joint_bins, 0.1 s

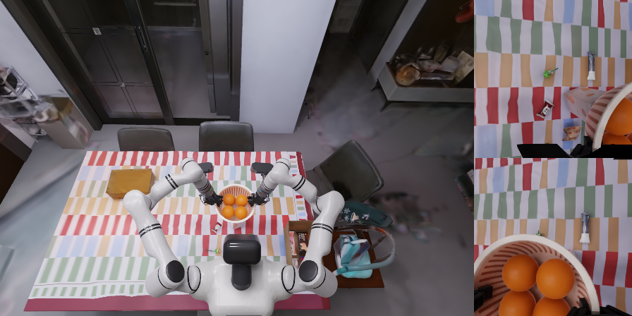R joints 73 80 -110 -79 -90 -99 235, 340 -64 287, -2 25 -97, 7 -96 -25, 5. L joints -74 -66 125 80 75 89 -233, 340 102 287, -3 -25 -97, 1 -97 25, 5. Camera -111 26 1373, 55 -1 -84, 0 -100 1

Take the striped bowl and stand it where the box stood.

128 128 128 128 128 127 128 0 127 128 128 128 128 129 129 0
